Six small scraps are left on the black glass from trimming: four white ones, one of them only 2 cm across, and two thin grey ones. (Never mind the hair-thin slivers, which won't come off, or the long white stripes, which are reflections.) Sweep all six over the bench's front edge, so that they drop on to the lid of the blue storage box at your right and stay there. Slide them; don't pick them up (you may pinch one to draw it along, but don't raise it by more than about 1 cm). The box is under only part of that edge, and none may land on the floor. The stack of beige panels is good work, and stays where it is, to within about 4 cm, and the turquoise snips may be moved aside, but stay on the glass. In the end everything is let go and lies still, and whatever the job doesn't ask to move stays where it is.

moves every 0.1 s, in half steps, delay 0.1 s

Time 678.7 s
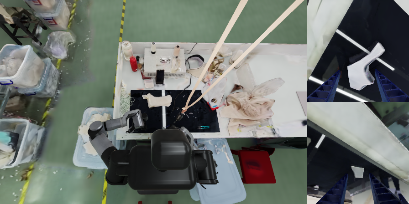C570 R526803297476594526427500432043e590754231 L478802305501600500439500579067e415722280

R502502500500500500469 L500500502500500500466
R502502500500500500469 L500500500500500500466
R502502500500500500482 L500500500500500500479
R502502498500500500494 L500500500500500500495
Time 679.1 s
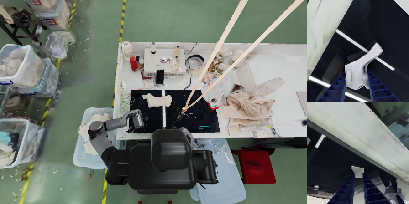C570 R526803297476594526427500432018e591754230 L478802305501600500439500579038e415722280

R502502498500500500494
R502502498500500498494
R502502500500500498504 L500500500500500500506
hold
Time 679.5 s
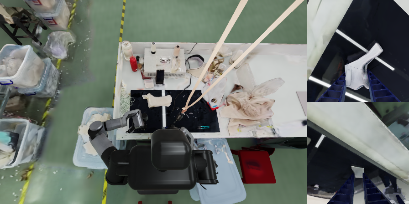C570 R526803297476594526427500432018e591753230 L478802305501600500439500579038e415722280

hold
hold
R522496495498498500500 L512496498500506500500
R543492490498496500500 L522490497500512500500
R561492490502492500500 L530492496500520500500
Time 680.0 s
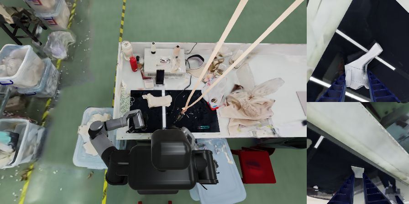C570 R531803295476594524428499431018e595751229 L480801305501600500442500582038e417722281

R563494490502490502500 L529498494500526500500
R568496493502488500500 L529500494500526500500
R568496497502484500500 L530500496500526500500
R568496499502480500500 L530500496500526500500
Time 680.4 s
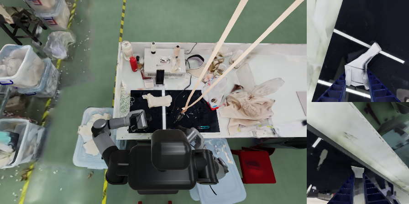C570 R544802292473594521436499423018e608743225 L487801304501600500459500591038e421722284

R571498501502480500500e551454487 L527502494500526502500
R571498501502480500500e545454490 L527502494500526502500
R573500500500480498500 L530500496500526500500
R573500500500480498500 L528500496500526500500
